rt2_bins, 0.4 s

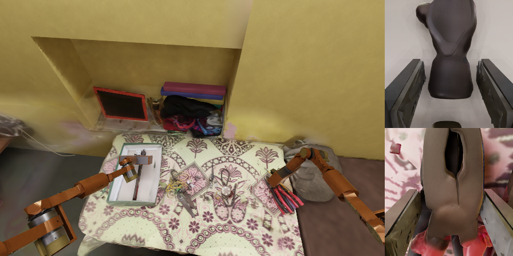R 632 -431 41, -10 16 -98, 51 -84 -19, 35. L 785 305 26, 53 1 -85, 1 -100 -1, 31. Base. Camera 255 1 995, 62 0 -78, 1 -100 0

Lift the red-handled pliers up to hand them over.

0 129 127 128 127 128 128 255 128 128 128 128 128 128 130 128 128 128
